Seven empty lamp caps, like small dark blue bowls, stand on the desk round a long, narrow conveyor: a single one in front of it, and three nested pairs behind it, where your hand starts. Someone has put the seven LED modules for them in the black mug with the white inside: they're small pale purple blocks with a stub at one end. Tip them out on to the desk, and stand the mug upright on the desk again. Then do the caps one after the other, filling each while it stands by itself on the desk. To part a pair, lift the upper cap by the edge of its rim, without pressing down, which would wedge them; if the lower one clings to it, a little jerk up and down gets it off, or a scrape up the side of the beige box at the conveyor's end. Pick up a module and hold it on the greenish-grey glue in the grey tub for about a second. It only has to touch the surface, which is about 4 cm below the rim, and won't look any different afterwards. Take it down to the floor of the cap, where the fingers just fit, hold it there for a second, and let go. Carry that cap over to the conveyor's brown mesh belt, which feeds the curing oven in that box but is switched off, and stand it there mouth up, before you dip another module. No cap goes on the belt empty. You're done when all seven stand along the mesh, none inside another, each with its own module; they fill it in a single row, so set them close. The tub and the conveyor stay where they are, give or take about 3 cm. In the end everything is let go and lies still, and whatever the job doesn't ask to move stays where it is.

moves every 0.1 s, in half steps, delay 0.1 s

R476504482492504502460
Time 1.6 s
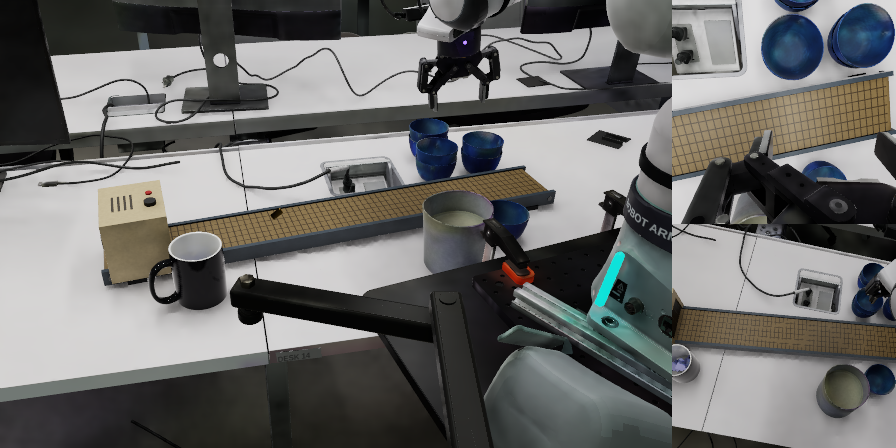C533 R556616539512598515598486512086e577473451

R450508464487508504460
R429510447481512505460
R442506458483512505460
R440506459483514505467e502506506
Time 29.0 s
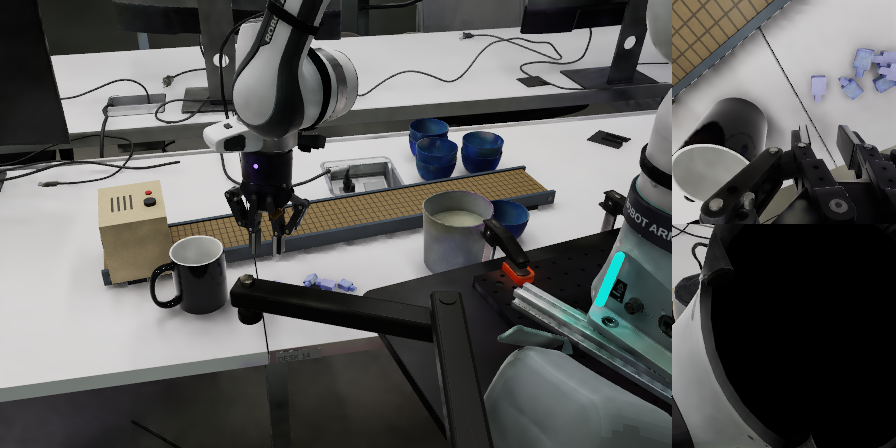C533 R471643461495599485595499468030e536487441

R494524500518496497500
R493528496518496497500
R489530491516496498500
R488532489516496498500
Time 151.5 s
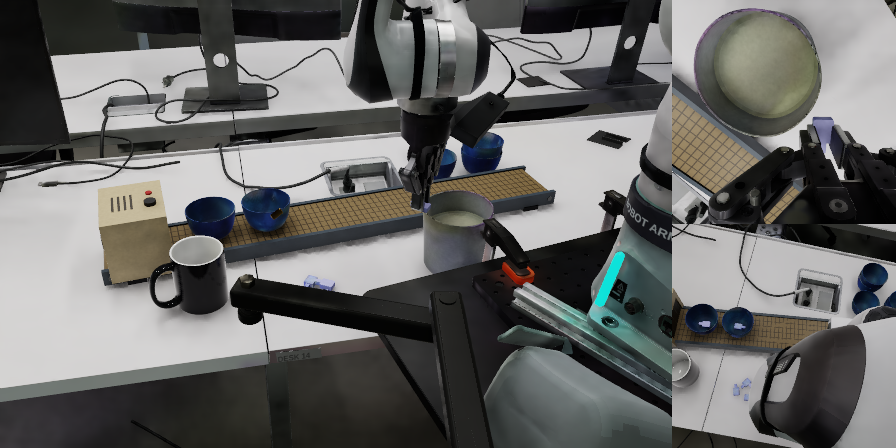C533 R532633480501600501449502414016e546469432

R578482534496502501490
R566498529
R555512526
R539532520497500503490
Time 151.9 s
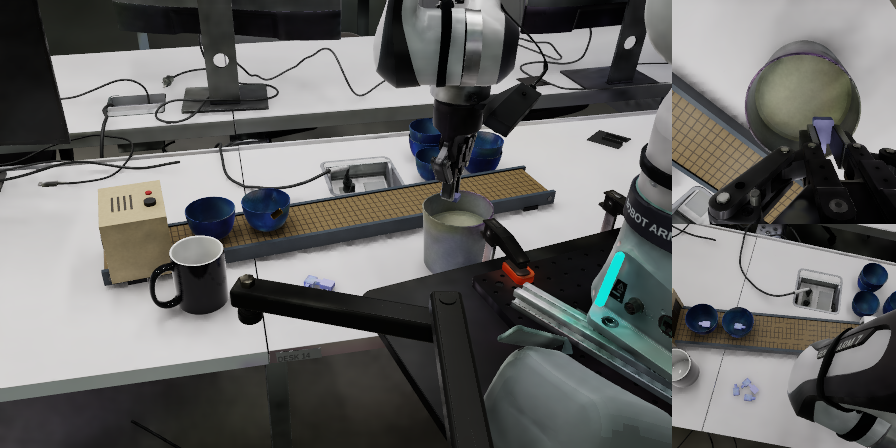C533 R546631485501600501447502415016e553468436

R528550517
R515546515
R503554518
R493554521
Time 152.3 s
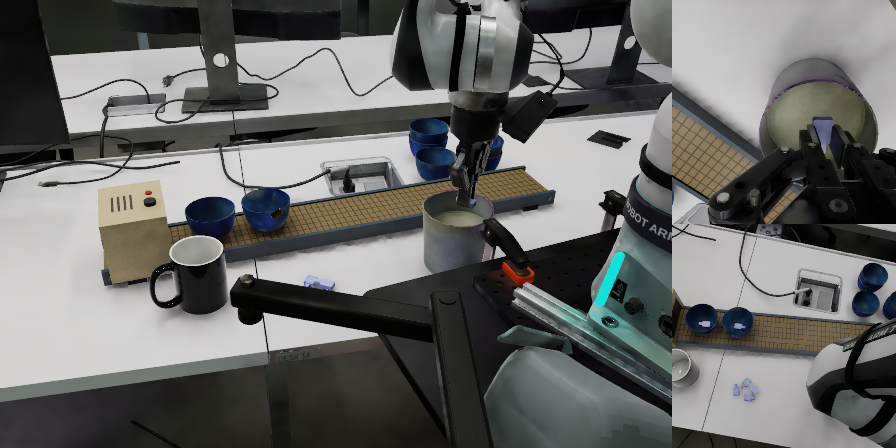C533 R552635485500600499447500415016e557470441

R488552522
R490550522502502499490
R492546523
R494540523
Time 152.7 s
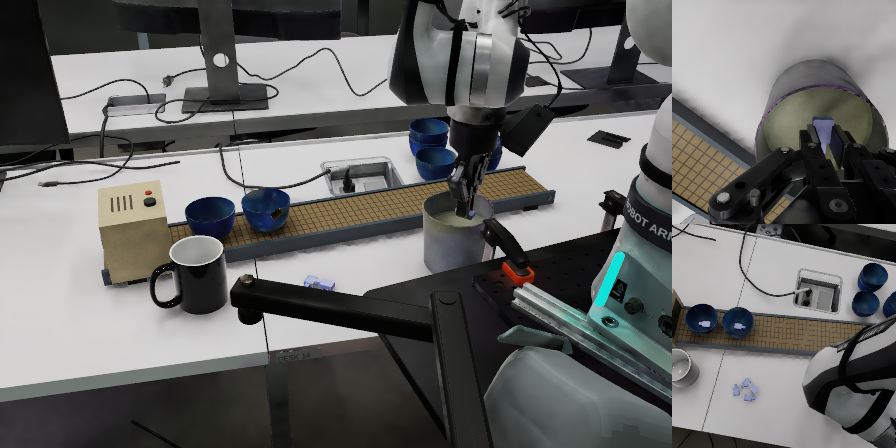C533 R552640485500600499447500415016e557474446

R494538523
R494536523
R493534521
R493530521
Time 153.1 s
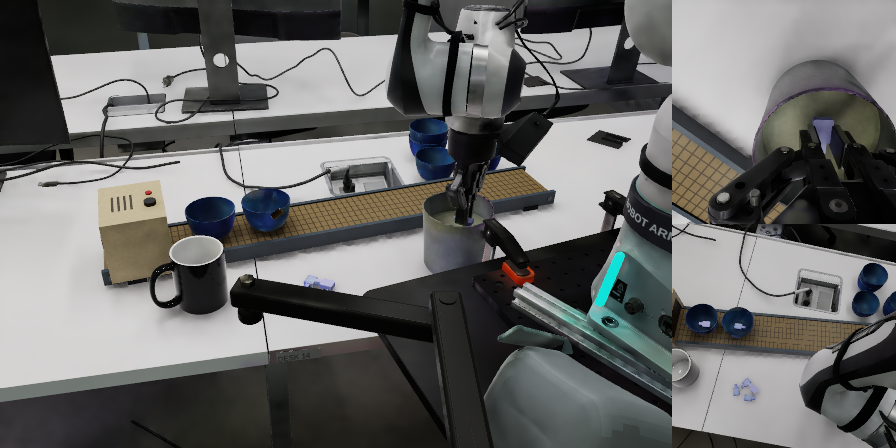C533 R552643485501600499446500416016e556477449

R493524521
R493520521
R493516521
R493514519
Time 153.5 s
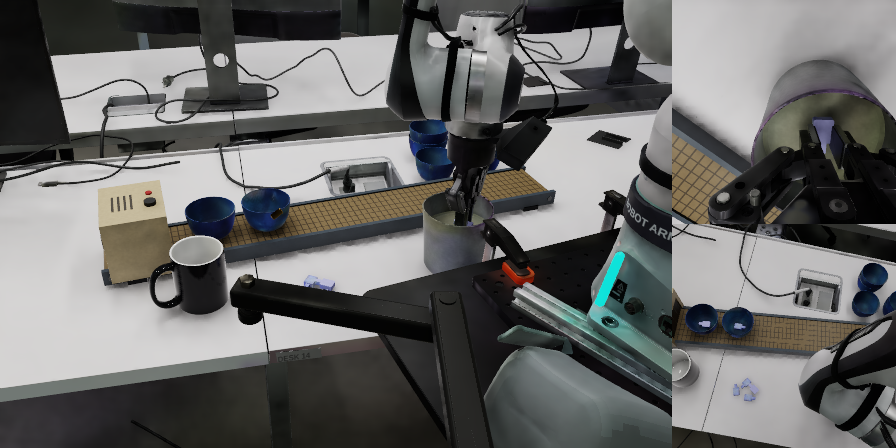C533 R552645485501600499446500416016e556479450

R494514516
R497510511
R500506506
R501506502
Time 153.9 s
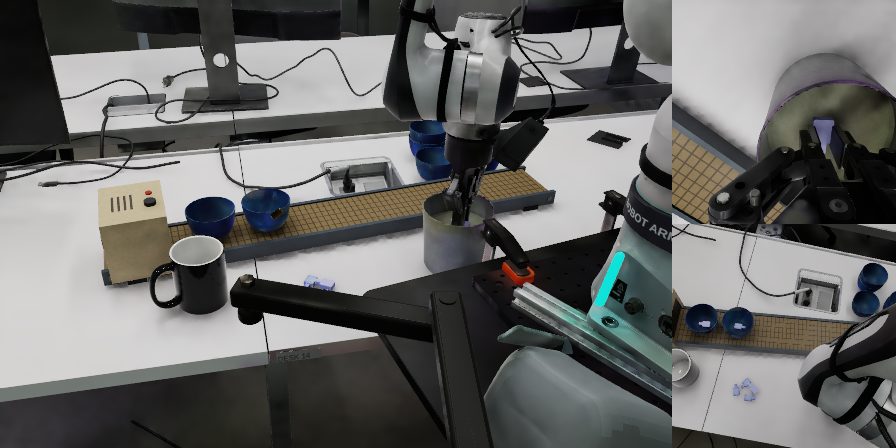C533 R551646487500600500446500416016e556480451

R501506502
R500506500
R501506502
R500506500
R500506500
R500506500
R500506500
R500506500
R500506500
R500504500
R500502500
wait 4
R501462502
R501424502
R501404510
R493392512497502503490
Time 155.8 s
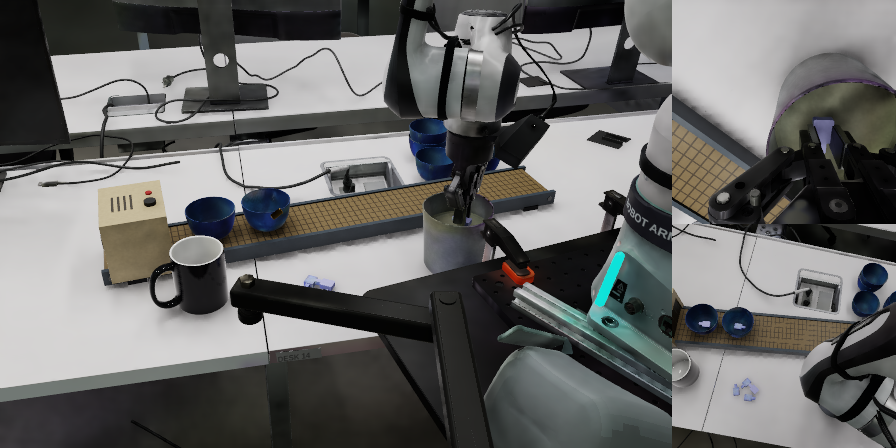C533 R552644489501600501446501416016e556479449

R491396519497504503490
R494408523497506503490
R498430538496506501490
R498448552494506502490
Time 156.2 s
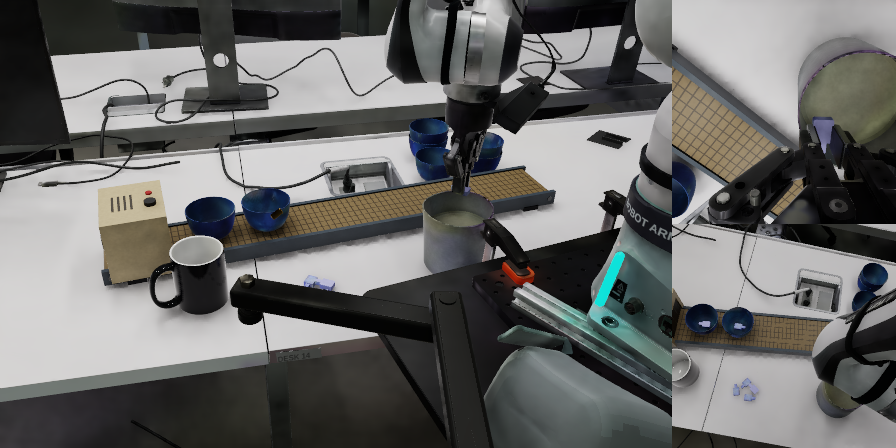C533 R551633497500600502446502416016e554472442

R497462549494506502490
R495476557494506500490
R495490564496506499490
R494500574495506497490
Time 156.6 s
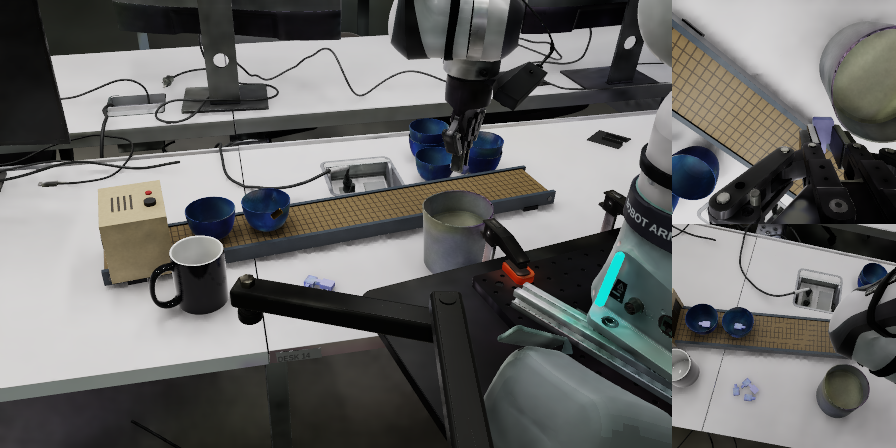C533 R552629507499600502445501416016e555471442

R495506557495506497490
R497512563495506497490
R499516569495506497490
R500518579494506500490
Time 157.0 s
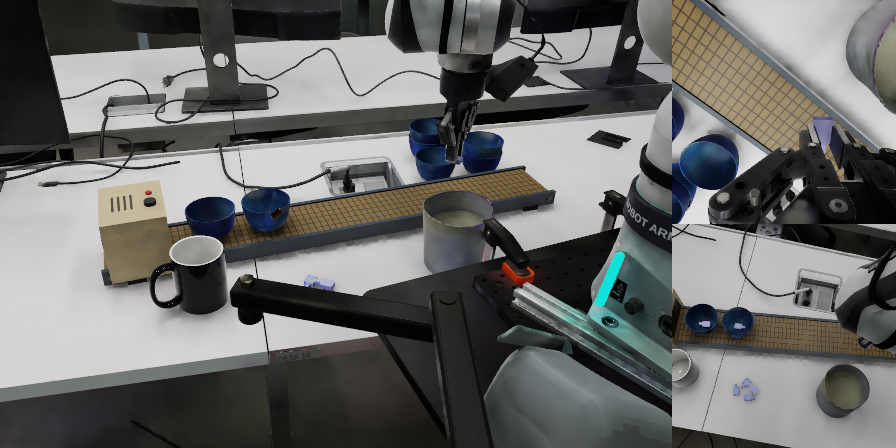C533 R551630518499600502445502417016e554476446

R502512564494506500490
R503516568496506499490
R500518573495506497490
R496520582495506497490
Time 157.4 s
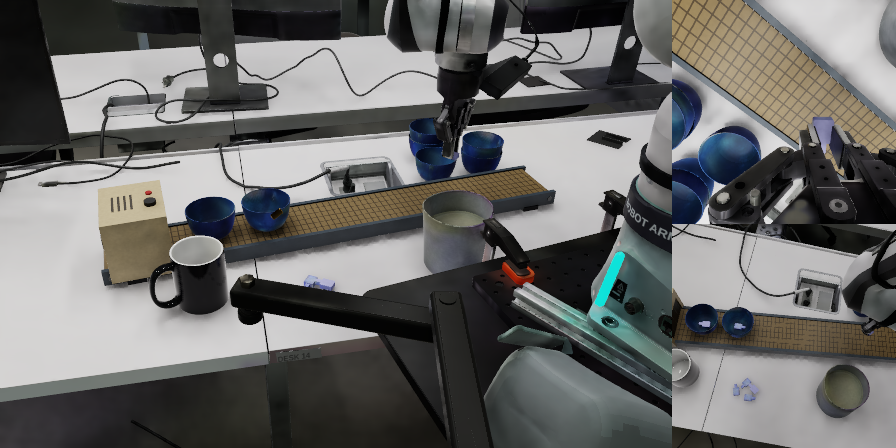C533 R552633527499600502444501417016e553482451

R496516568495506497490
R497520571495506497490
R500522575495506497490
R500524581495506497490
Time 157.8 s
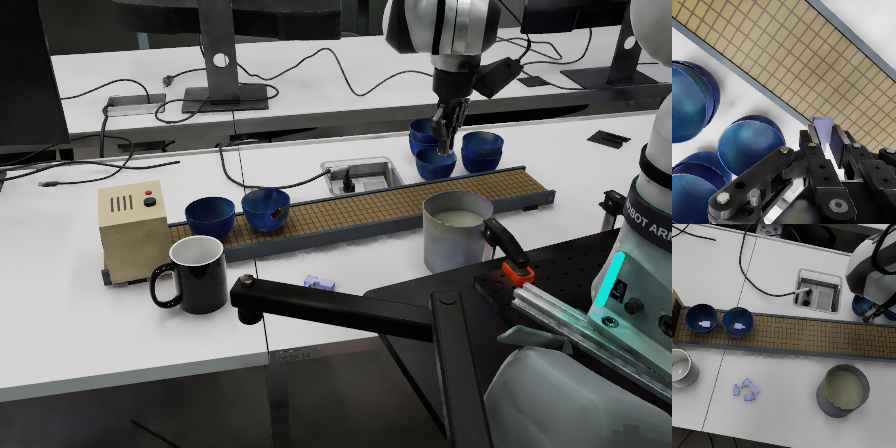C533 R551638540499600502443501418016e553491457

R501518568495506497490
R499516563495506497490
R499512554495506497490
R497508549497506497490
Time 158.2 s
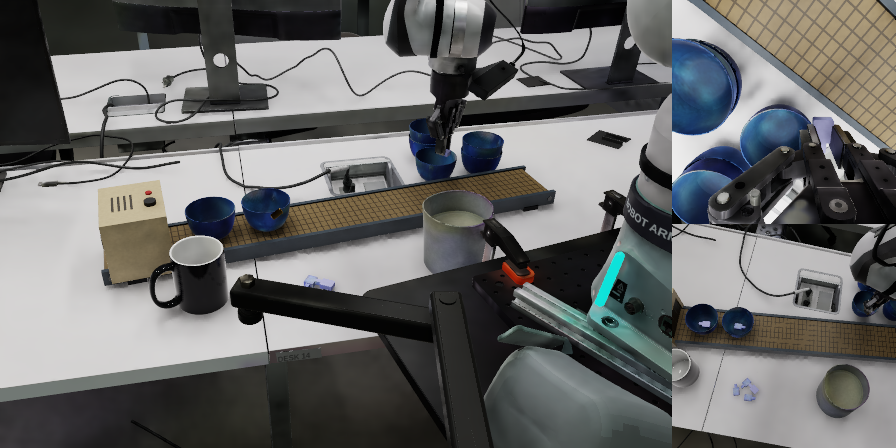C533 R552642549498600501442500418016e554499461

R498504544497506497490
R498502536496506495490
R498498530495506495490
R499494525495504495490
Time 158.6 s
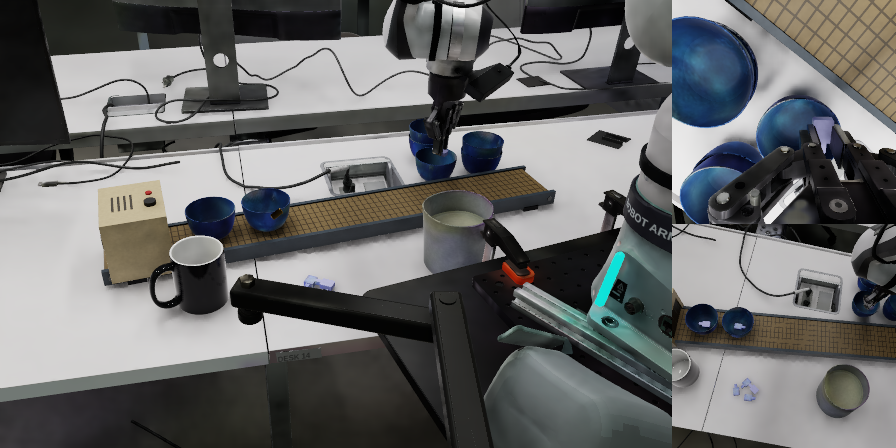C533 R551646556498600501441500419016e555506464

R498492523496504495490
R500492521496504495490
R502490520496504495490
R500488515497504497490
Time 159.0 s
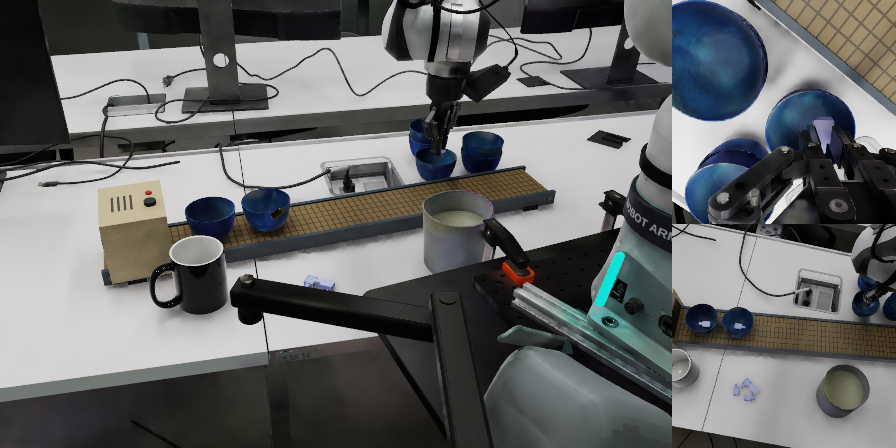C533 R551647559498600501441500419016e556509465

R501486510497506497490
R501484504496506495490
R501482502495504495490
R500480500495504495490
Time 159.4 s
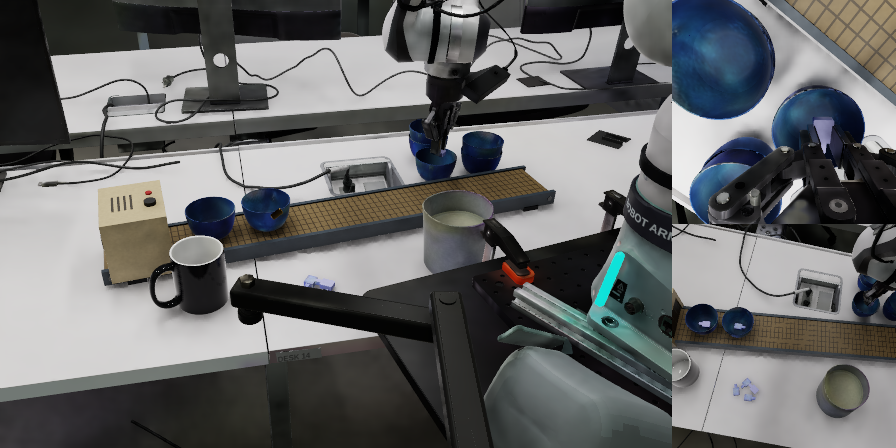C533 R551648560498600502441500419016e556511466

R500480500495504495490
R500482500
R499486498
R499490496
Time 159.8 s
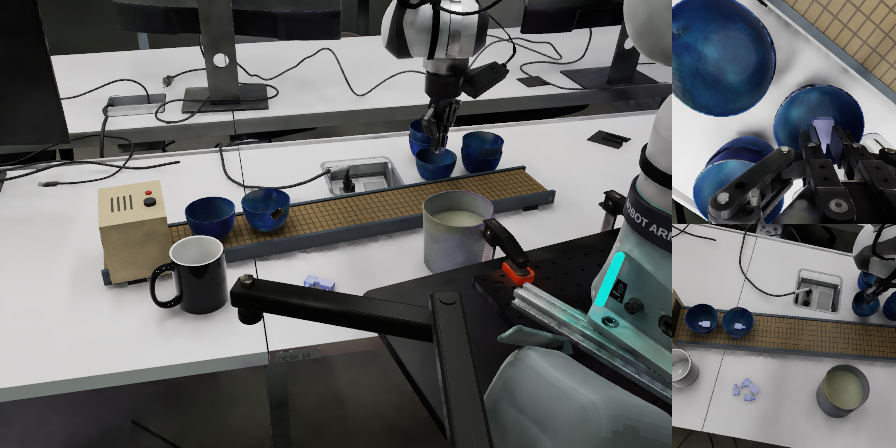C533 R551647561500600500440500420016e556512466

R498494494
R498494494
R498494494
R498494494
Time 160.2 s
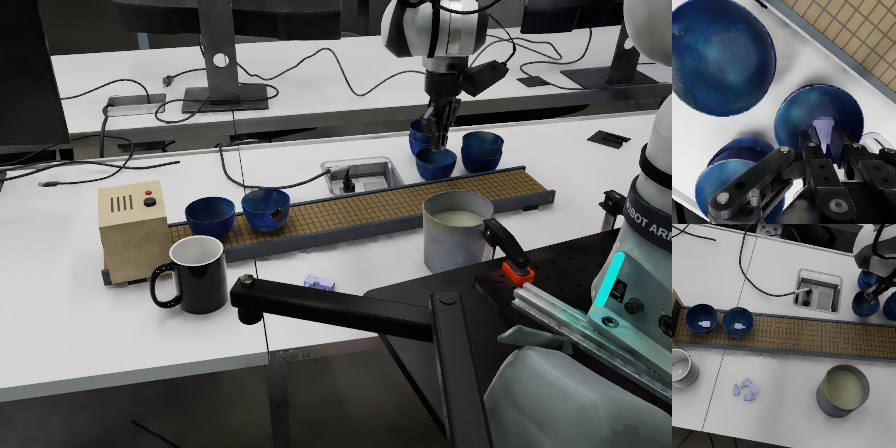C533 R551646561500600499439500420016e556512466

R499496496
R500498494
R503498495
R503500495
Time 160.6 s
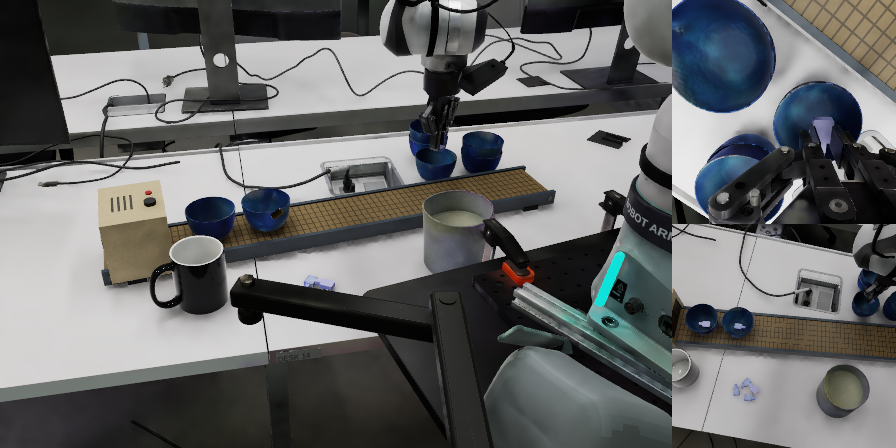C533 R551646561500600499440500420016e556511466

R503500495
R503500495
hold
hold
hold
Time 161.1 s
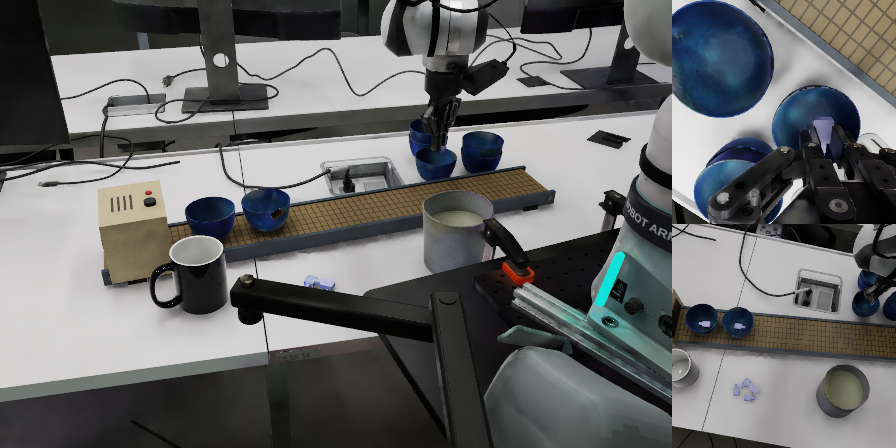C533 R551646560500600499439499420016e556511466

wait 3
R501528504
R501550504
R502566506
R501560510
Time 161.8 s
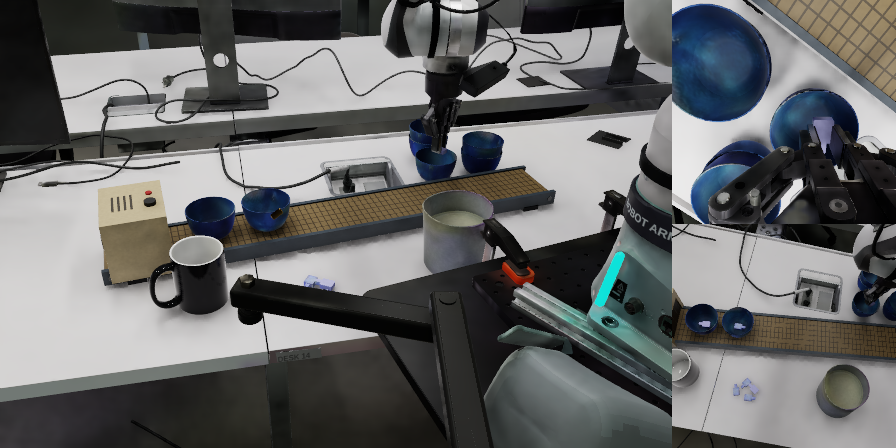C533 R552647559501600498439499420016e556511466

R499560517
R494554524
R493552527505500505490
R493550527505500505490
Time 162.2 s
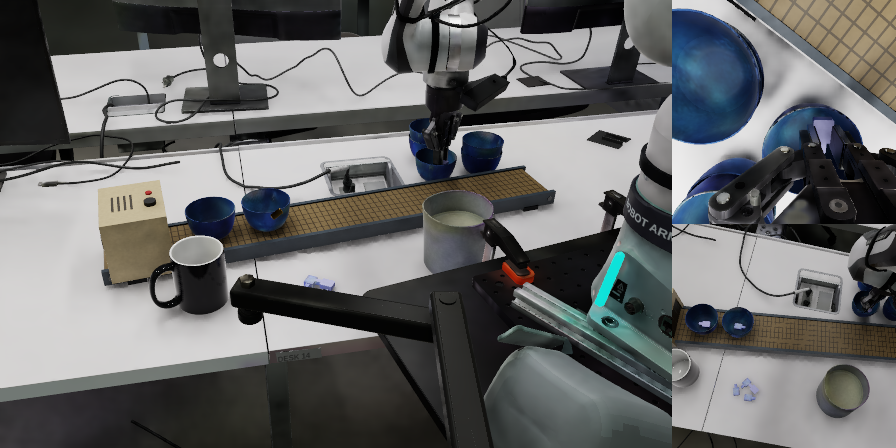C533 R553653557502600497440499420016e555515466

R493546527505502505490
R493544527504502505490
R493542527504502505490
R493540527504502505490
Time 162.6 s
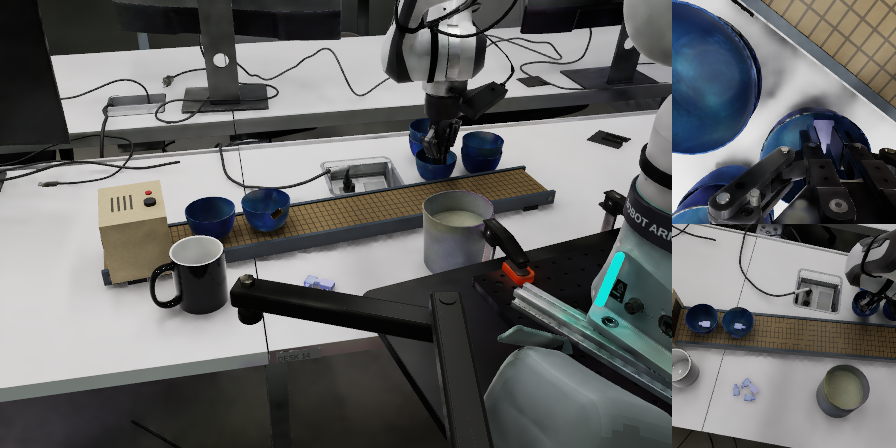C533 R553657557502600498440500420016e556518467

R493538525504502505490
R493534525504502505490
R493528525504502505490
R494524524504502505490
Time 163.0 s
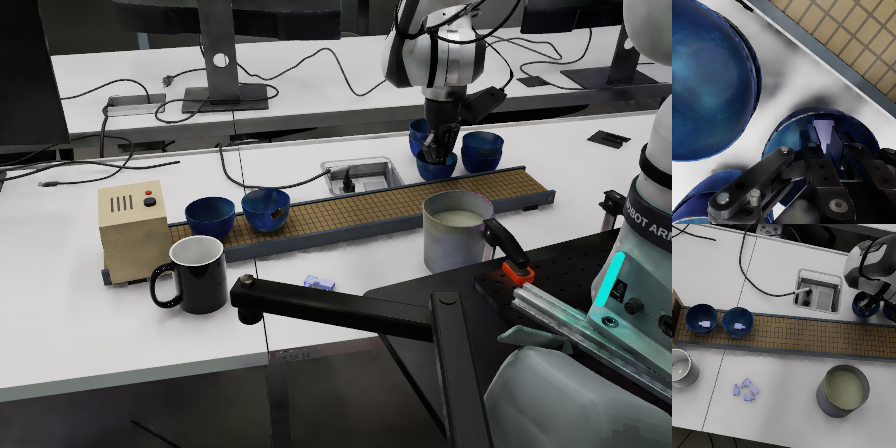C533 R553660558502600498440500420016e556521467

R494522523504502505490
R493522521504504505490
R493522521504502505490
R495518520503502503490
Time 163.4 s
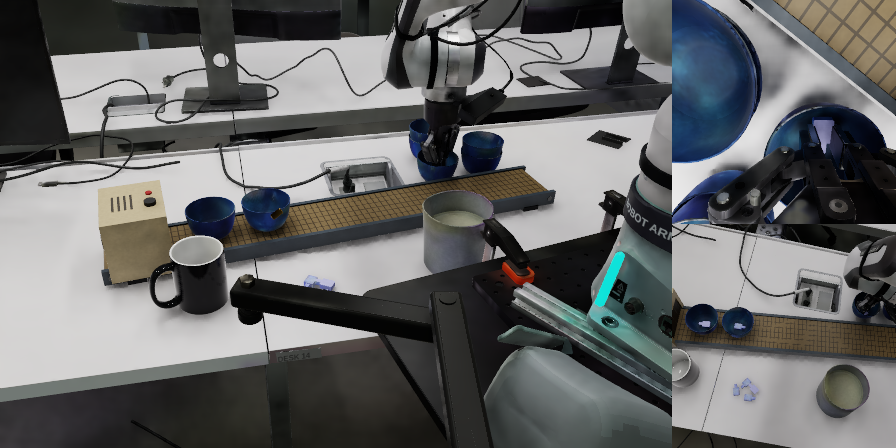C533 R552661558502600498440499420016e556522468

R495512520
R496508514
R494506508
R495506505
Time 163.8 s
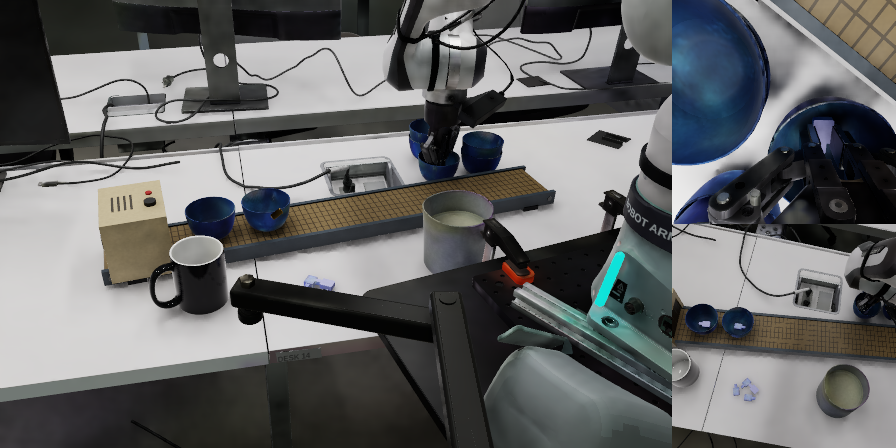C533 R552662560501600499440500420016e557523468

R495506505
R495506504
R496506501
R496506499
